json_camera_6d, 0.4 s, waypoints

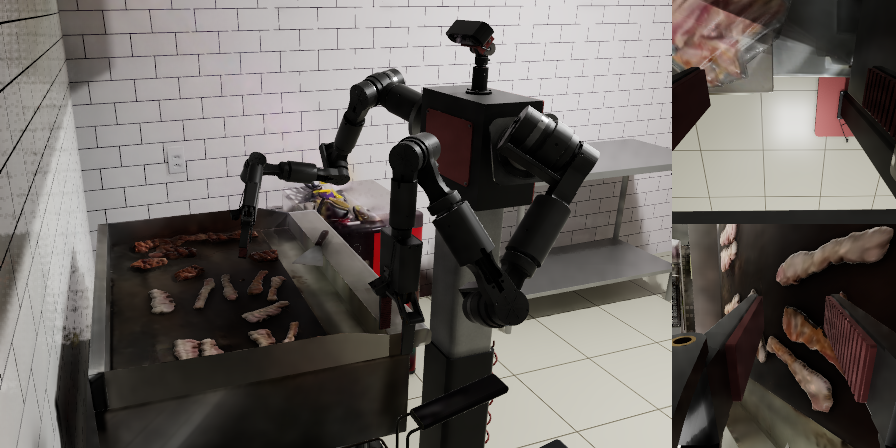R -264 71 1777, -3 77 -64, -14 63 76, 38. L 113 224 1198, -2 94 34, -35 -33 88, 86. Camera 756, 0 -94 -34
{"right": {"position": [-0.264, 0.071, 1.777], "rotation": [-0.989, -0.117, -0.089, -0.143, 0.629, 0.764], "gripper": 0.038}, "left": {"position": [0.113, 0.224, 1.198], "rotation": [-0.936, 0.104, -0.337, -0.353, -0.327, 0.877], "gripper": 0.086}}

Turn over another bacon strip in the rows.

{"right": {"position": [-0.289, 0.083, 1.777], "rotation": [-0.616, -0.488, -0.618, -0.785, 0.438, 0.438], "gripper": 0.039}, "left": {"position": [0.114, 0.225, 1.200], "rotation": [-0.935, 0.104, -0.339, -0.354, -0.330, 0.875], "gripper": 0.086}}
